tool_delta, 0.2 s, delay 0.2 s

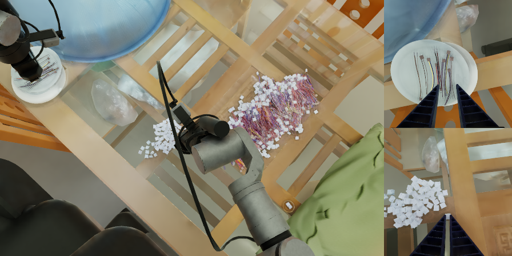R -15 979 223, -34 85 39, 76 0 65, 9. L -446 923 375, 0 100 0, 55 0 -83, 32. Camera 996, 0 97 23, 100 0 0

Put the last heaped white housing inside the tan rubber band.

R518501477500501499491 L502499477500500500501
